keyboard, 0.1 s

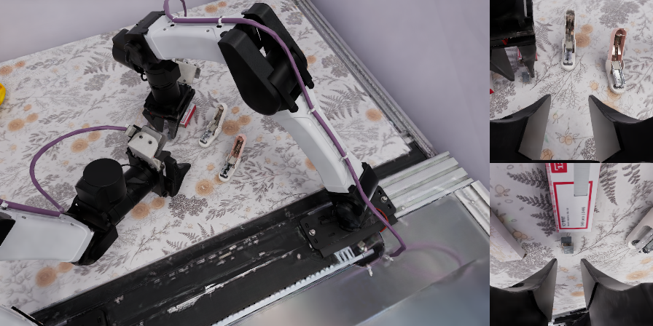R -182 657 444, 0 100 1, 94 1 -34, 32. L -147 621 342, 52 25 82, 85 0 -53, 50. Camera 690, 0 88 47, 100 0 0

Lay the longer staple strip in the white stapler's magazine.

R> f2 x1 L> x1
